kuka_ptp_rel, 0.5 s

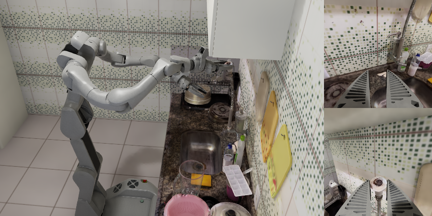R joints 8 -39 -58 -92 85 -36 -17, 795 25 658, 81 54 -22, 55 -83 -1, 44. L joints 65 50 7 -110 -54 38 2, 687 263 317, 86 -28 -42, -31 -95 1, 46. Camera 614 -1548 1431, -9 82 -56, 99 11 0

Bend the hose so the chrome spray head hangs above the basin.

R: PTP_REL {A1 -4.58, A2 -3.71, A3 1.98, A4 -10.70, A5 3.36, A6 1.64, A7 -10.45}
R: GRIP(33.9)
L: GRIP(47.7)
